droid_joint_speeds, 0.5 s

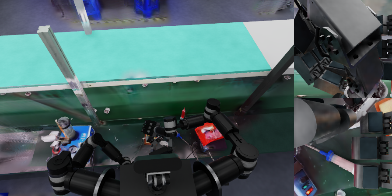R joints -24 78 3 -97 30 77 33, 309 -70 124, -21 -72 -66, -92 -9 38, 6, tips -112 -72 125, -94 -92 122, -62 -99 115, -40 -117 108. L joints 35 80 49 -88 65 68 -46, 297 -64 141, 95 27 -16, 31 -70 65, 39, tips -109 62 134, -118 123 127, -81 127 131, -58 145 123. Camera -154 39 1380, 55 -3 -84, -8 -100 -1

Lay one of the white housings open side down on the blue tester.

[0.00, 0.00, 0.00, 0.00, 0.00, 0.00, 0.00, 0.96, 0.000, 0.000, 0.000, -0.001, 0.000, -0.002, 0.000, 0.000, 0.000, 0.000, 0.000, 0.000, 0.02, 0.02, 0.00, 0.01, 0.01, 0.01, 0.01, 0.40, -0.004, -0.009, 0.005, -0.018, 0.025, 0.021, -0.043, 0.057, 0.011, -0.039, 0.056, 0.010]
